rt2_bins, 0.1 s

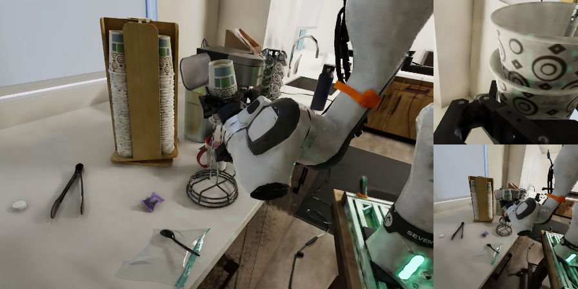R 514 -94 333, 50 -83 24, 87 47 -16, 80. Camera 354 550 521, 21 -85 -48, -95 -29 9

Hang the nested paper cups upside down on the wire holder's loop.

0 127 128 126 131 123 128 26
